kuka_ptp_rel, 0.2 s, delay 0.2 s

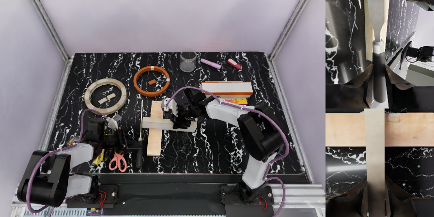R joints 32 104 62 -19 -36 -45, 292 -25 51, 2 71 -70, 100 -4 -1, 22. L joints -9 72 14 11 50 -41, 186 132 54, 31 -82 -48, 4 -50 87, 19. Camera -174 7 949, 52 2 -85, 1 -100 -2

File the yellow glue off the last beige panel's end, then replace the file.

R: GRIP(0.0)
L: PTP_REL {A1 -0.95, A2 -3.05, A3 -1.64, A4 -2.23, A5 0.50, A6 0.73}
L: GRIP(0.0)
